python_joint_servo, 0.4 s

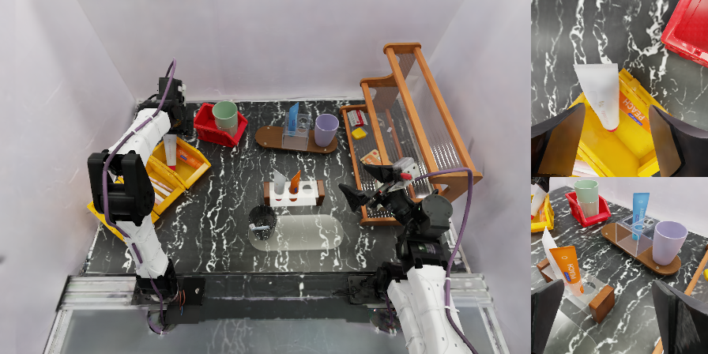R joints -6 27 15 15 -43 4, 245 -214 227, 80 60 5, 60 -80 -1, 90. L joints -3 113 95 -35 -18 0, 488 329 133, 59 27 -76, 13 -96 -24, 63. Camera -123 11 849, 51 2 -86, 0 -100 -2
right.servo_j([-0.100, 0.466, 0.271, 0.270, -0.747, 0.065])
right.gripper.move(0.090)
left.servo_j([-0.052, 1.965, 1.653, -0.619, -0.310, 0.004])
left.gripper.move(0.063)

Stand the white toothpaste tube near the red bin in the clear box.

left.servo_j([-0.048, 2.037, 1.764, -0.694, -0.416, -0.067])
